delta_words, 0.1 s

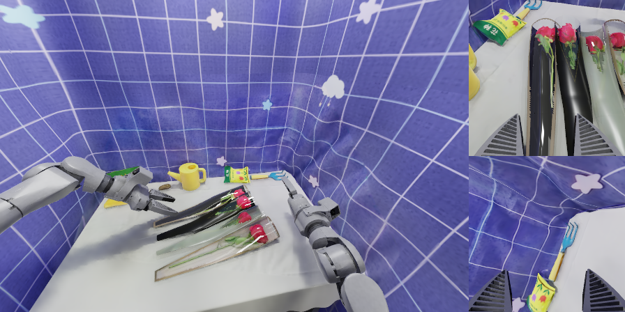R 221 478 539, -5 24 97, 37 91 -21, 96. L -248 530 498, 63 71 30, 43 -1 -90, 70. Base. Camera 619, 0 51 86, 100 0 0

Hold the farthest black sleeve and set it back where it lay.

R right 0 tipaway 0 L tipaway 0 close 1 B508501499
